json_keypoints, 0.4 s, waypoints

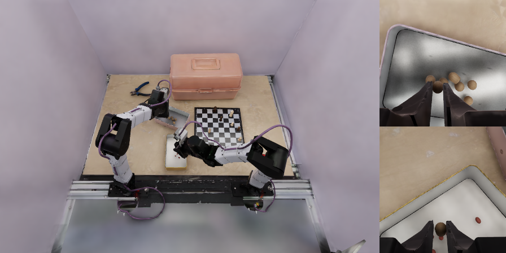R 194 76 76, 45 77 -45, 84 -54 -9, 14. L 419 139 49, 59 -23 -78, -17 -97 16, 13. Camera -161 12 962, 48 -1 -88, -1 -100 1
{"right": {"points": [140.5, -16.6, 129.3, 179.8, 85.5, 77.2, 208.8, 67.0, 74.2]}, "left": {"points": [348.8, 165.9, 142.9, 416.3, 122.4, 52.1, 421.8, 154.8, 46.8]}}

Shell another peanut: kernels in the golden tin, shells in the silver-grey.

{"right": {"points": [138.6, -15.4, 129.4, 179.1, 86.0, 77.2, 205.4, 69.2, 74.4]}, "left": {"points": [348.0, 164.5, 142.8, 415.5, 121.3, 52.1, 420.9, 152.5, 46.9]}}
